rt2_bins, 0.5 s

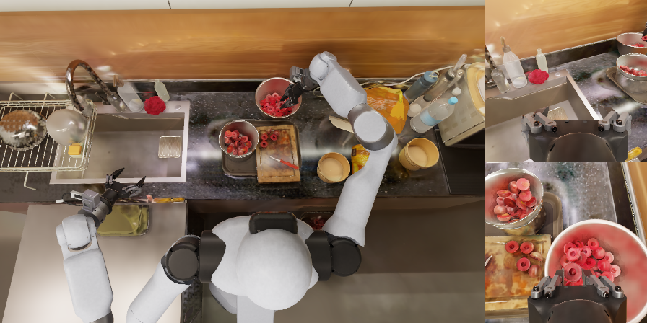R 644 -134 135, 1 40 -91, 100 -3 0, 31. L 300 460 245, 76 -29 -58, -37 -93 -2, 90. Camera 14 58 1235, 31 -1 -95, -2 -100 0

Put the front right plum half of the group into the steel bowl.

0 131 127 121 127 129 126 181 128 128 128 128 128 128 0
